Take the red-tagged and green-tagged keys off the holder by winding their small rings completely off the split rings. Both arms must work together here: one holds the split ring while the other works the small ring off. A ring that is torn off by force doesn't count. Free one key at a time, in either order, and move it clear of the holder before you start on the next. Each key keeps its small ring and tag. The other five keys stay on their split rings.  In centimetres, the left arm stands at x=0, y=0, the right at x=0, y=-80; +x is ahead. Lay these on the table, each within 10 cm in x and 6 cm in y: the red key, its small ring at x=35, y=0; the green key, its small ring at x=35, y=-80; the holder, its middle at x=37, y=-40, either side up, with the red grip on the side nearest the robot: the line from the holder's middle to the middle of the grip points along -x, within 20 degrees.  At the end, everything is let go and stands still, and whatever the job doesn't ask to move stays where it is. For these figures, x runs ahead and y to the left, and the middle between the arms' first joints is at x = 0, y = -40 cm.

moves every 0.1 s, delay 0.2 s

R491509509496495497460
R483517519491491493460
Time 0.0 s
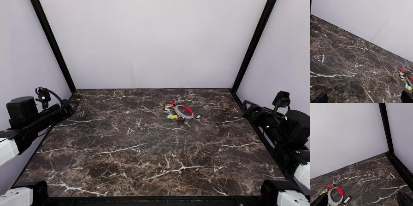C541 R602606370501508600594535496091 L406615375521534591584446500091

R483517519491491493461
R479512523492488490486
R477498525497487489491
R480485522501488491500
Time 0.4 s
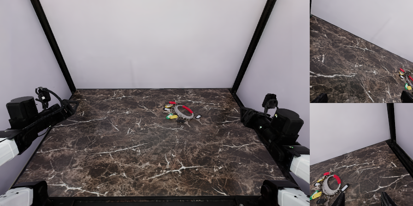C541 R598618374496523597595532496044 L406615375521534591584446500091

R477488526500487490500
R477494528498486489500
R481490524501488491500
R478493527499486490500
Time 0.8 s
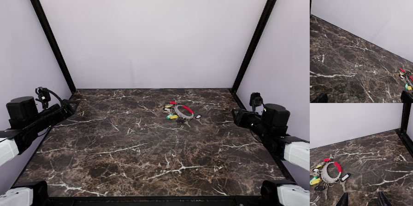C541 R592624380487535593597525504039 L406615375521534591584446500091

R476497527498485490500
R479492525499487491500
R477499526496486491500
R477504526494486490500
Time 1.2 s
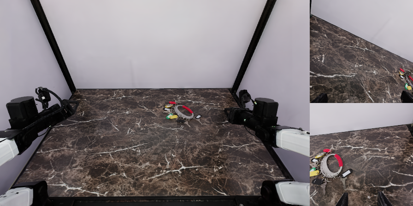C541 R586628386479544588597518514039 L406615375521534591584446500091

R480502523496488491500
R477507525494486491500
R477509524493485490500
R480504523494487492500
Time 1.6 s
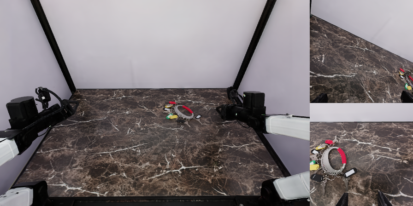C541 R580633393473554580596512525039 L406615375521534591584446500091

R478507524493486491500
R476511523491485490500
R480507521493487492500
R477511522492486491500
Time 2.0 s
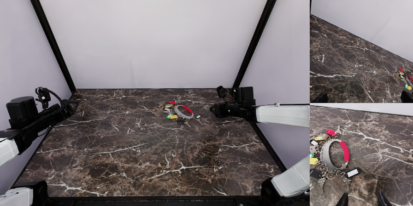C541 R575638399470562572594507533039 L406615375521534591584446500091

R477514520490485491500
R480509519492487492500
R479511520492486492500
R482512515491487492500
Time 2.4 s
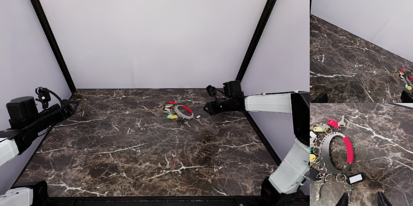C541 R568643406467572562590504543039 L406615375521534591584446500091

R481511517491487493500
R485506512494489495500
R487505507494490496500
R489503505495491496500
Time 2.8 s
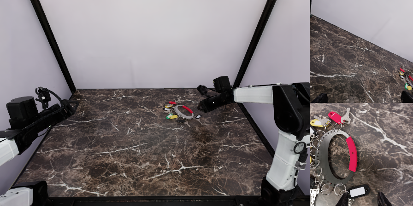C541 R563648413467579552585501552039 L406615375521534591584446500091

R488501509496492497500
R488501508496492497500
R490501506496493497500
R492500506497494498500
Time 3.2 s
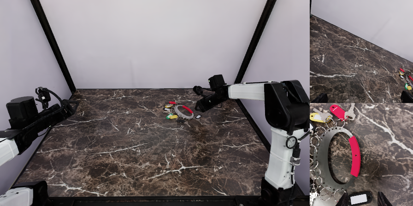C541 R561651415468583545582501557039 L406615375521534591584446500091

R492499506497494498500
R492500506497494498500
R492498506498495498500
R494497504499496499500
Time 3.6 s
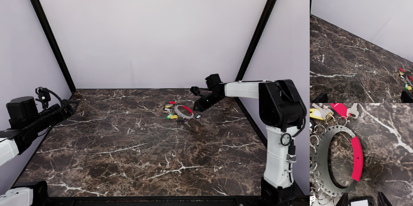C541 R559653416468586540580501560039 L406615375521534591584446500091

R496495501500497500500
R497494502
R497493503
R497493503
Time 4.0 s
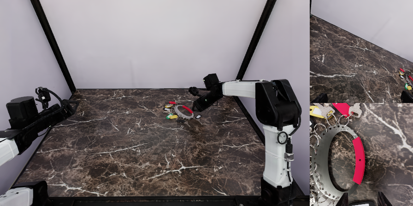C541 R558654416469587538579501562039 L406615375521534591584446500091

R497494503
R497495503
R498498501
hold
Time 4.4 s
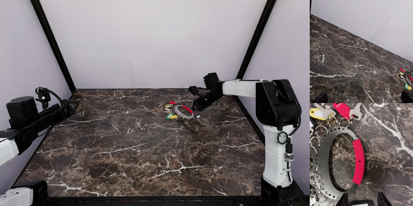C541 R558653417468587539578501563039 L406615375521534591584446500091

hold
hold
hold
hold
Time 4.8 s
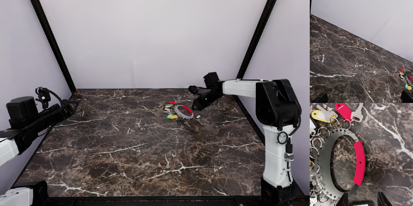C541 R557653417467586538577501563039 L406615375521534591584446500091

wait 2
R494506507
R488512512
R488512513
R488512512
R491508513
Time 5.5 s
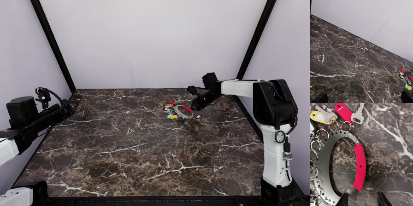C541 R555655419467587537577501564039 L406615375521534591584446500091

R492504516
R493504515502503500500
R495506511501503500500
R497505509502503500500
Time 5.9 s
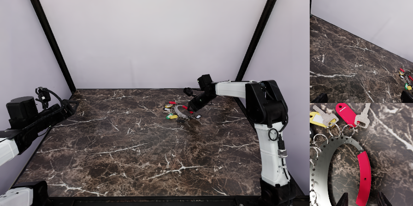C541 R552659421466587536575502566039 L406615375521534591584446500091

R500504508502503500500
R500504509502503500500
R500505510502503500500
R499504511503503500500
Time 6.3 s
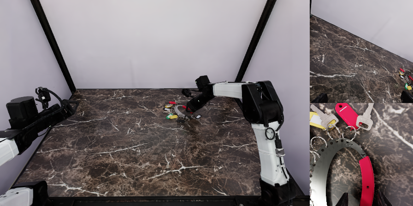C541 R550661422466587535575502566039 L406615375521534591584446500091

R499501510503503500500
R500498509503503500500
R500498508503504500500
R501498507503504500500
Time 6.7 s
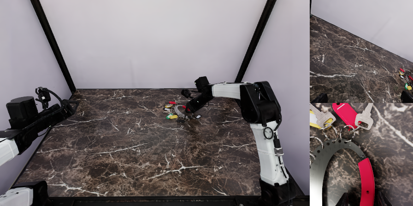C541 R550663423466588535575503566039 L406615375521534591584446500091

R501498507503504500500
R502498507503503500500
R502499506502503500500
R502500504
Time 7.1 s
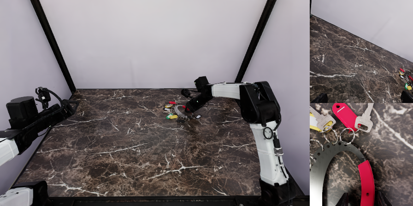C541 R549663424466587536576502566039 L406615375521534591584446500091

R502500502
hold
hold
hold
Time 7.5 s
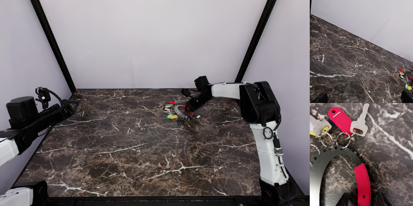C541 R550663425467587538577501564039 L406615375521534591584446500091

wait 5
R500502499500500500492
R501503499500500500492
R501503499500500500484
R501503499500500500484
R500503499500499500484
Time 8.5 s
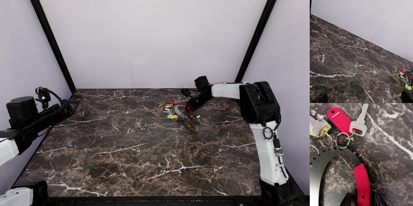C541 R550663425467586538577501564030 L406615375521534591584446500091

R500503498499499500487
R500503498499499500489
R500503498499500500489
R500503498499500500493
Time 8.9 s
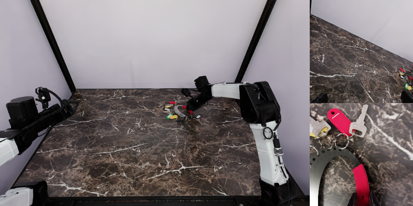C541 R550663425467586539577501564017 L406615375521534591584446500091

R500503498499500500493
R500503498499500500493
R500503498
R500503498
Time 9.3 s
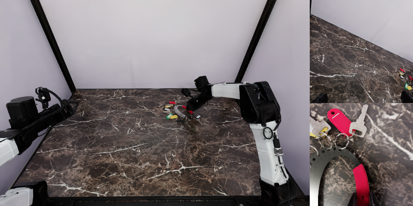C541 R550663425467586539577501564017 L406615375521534591584446500091

R500503498
R500503498
R505502486499504500490
R510501473499509500490
R513501461499513499490
R516500454496516498490
R515499454496518498490
R514499455496519498490
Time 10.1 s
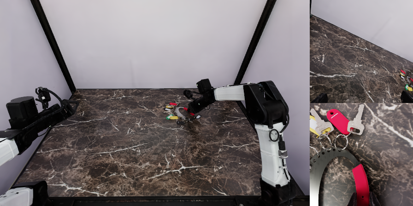C541 R551662419467584543581501559017 L406615375521534591584446500091

R514499454496520498490
R513499454497520498490
R511499454497520498490
R510498454497520498490
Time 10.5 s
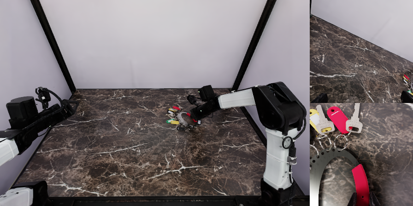C541 R553662406474585546588501547017 L406615375521534591584446500091

R508499457497520498490
R508499461497519498490
R508499466498517498490
R509499477498513498490
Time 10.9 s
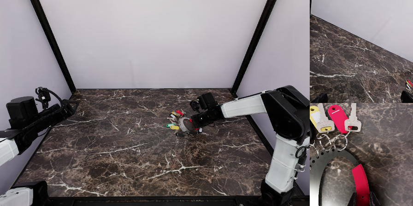C541 R554662394481585549594501534017 L406615375521534591584446500091

R509499480498511498490
R508499482498510498490
R507499480497509497490
R506500480497508497490
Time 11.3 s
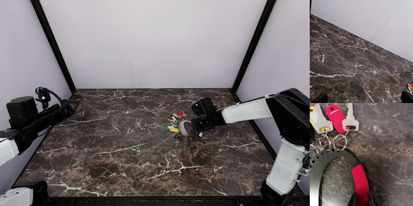C541 R554662388486585551597502523017 L406615375521534591584446500091

R506500481497507497490
R507500481497506498490
R507500480497506498490
R507500481497506497490
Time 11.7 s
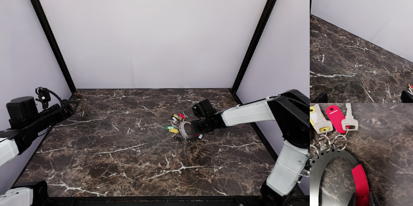C541 R553662385489585552598501519017 L406615375521534591584446500091

R508500485497505497490
R508500488497504497490
R509500489497503497490
R508500490497503497490
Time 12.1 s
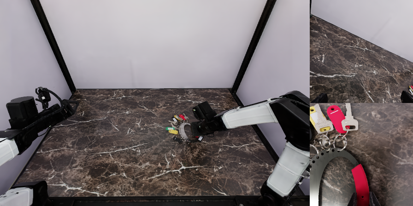C541 R553662382490584553599502516017 L406615375521534591584446500091

R508500490497502497490
R508500490497502497490
R508500491497502497490
R507500493497501497490
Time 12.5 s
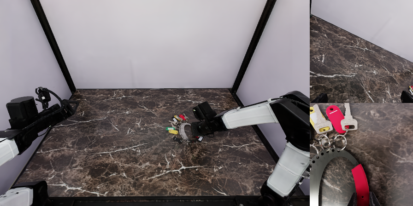C541 R553662381491585552599502515017 L406615375521534591584446500091

R506500496498501498490
R504500498
R502500500
hold
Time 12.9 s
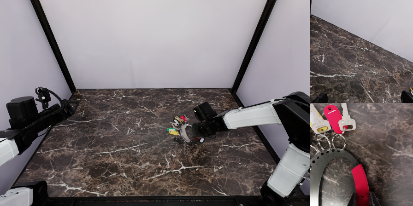C541 R554662380492586551599501514017 L406615375521534591584446500091

hold
hold
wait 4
R500500501500500499514
R500501501500500499507
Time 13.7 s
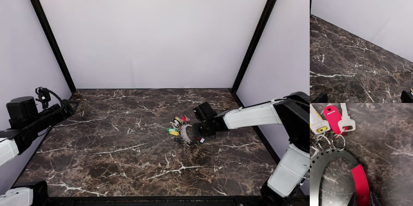C541 R555662379493586550599500514017 L406615375521534591584446500091

R500500501500500499506
R496496507503500501500
R496496507503500502500
R496496507503500502500
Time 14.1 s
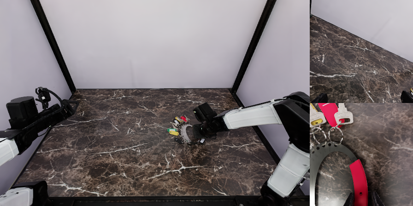C541 R556663378495588548599499514024 L406615375521534591584446500091

R497496507503500502500
R496496506503500502500
R496497506503500502500
R495483508502499503500
R495469510500499505500
R494468514496497511500
R494471515491495518500
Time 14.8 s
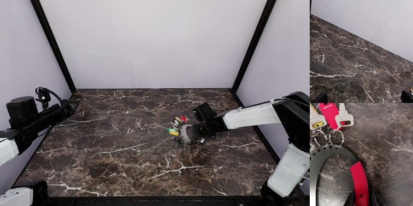C541 R555662379494587549599499514024 L406615375521534591584446500091

R497483513487493522500
R495492508485490525500
R490497506484488526500
R489501503483487527500
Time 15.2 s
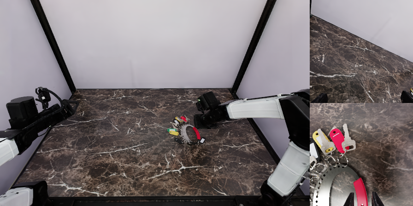C541 R555655386482587545598513513024 L406615375521534591584446500091

R489498503484487527500
R490493503485487529500
R490491503485487529500
R489490503485487530500
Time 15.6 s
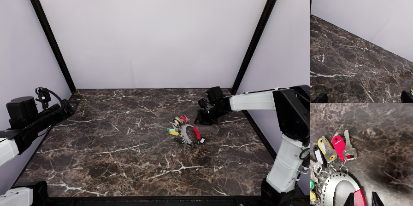C541 R556657391462587531592535514024 L406615375521534591584446500091

R485494499488488524500
R481496494491490519500
R480497490494492514500
R482495492496494511500
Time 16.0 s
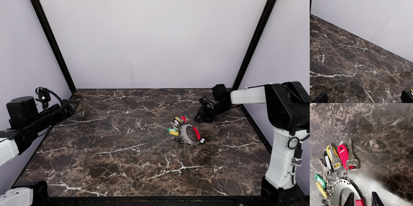C541 R555658396443580518582555514024 L406615375521534591584446500091

R484494495497495510500
R485494498498495509500
R485495499498496509500
R485494499499496509500
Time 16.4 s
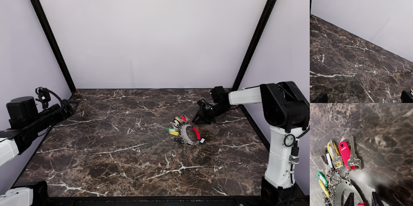C541 R553660395439578513579560514024 L406615375521534591584446500091

R487492498499496508500
R488492497500497507500
R490492497499497506500
R491492496499497506500
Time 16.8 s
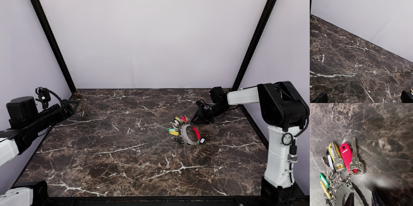C541 R552661395436576512577562514024 L406615375521534591584446500091

R492493496499498506500
R492492497499498506500
R493493497499498505500
R494494497500498504500
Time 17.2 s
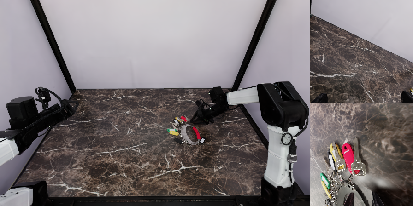C541 R551661395436576511576563515024 L406615375521534591584446500091

R496495498500499503500
R498497499
R500498500
hold
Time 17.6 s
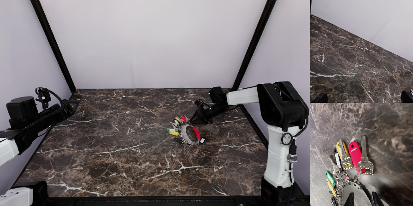C541 R549660395432573510573566515024 L406615375521534591584446500091

hold
hold
R500500501504495499492
R498501502508490499492
R497502502511486498488
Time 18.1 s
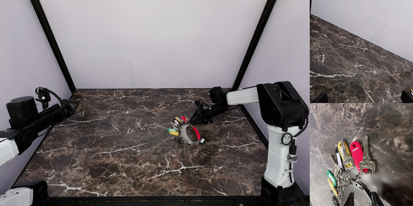C541 R549660394432573509573567515023 L406615375521534591584446500091

R496503503513483498493
R496506501509486499500
R495508498505490499500
R495509496501494499500
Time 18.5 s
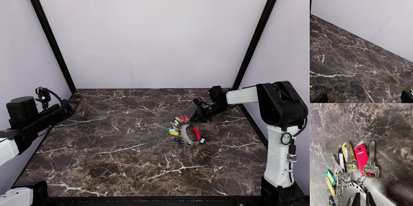C541 R548659396431572510571564529009 L406615375521534591584446500091

R495508496500496499500
R496507497
R498506498
R500505499
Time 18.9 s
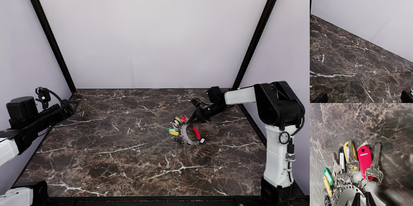C541 R547660396431572508570563535009 L406615375521534591584446500091

R500505499
R500505499
R500504499
R500502500
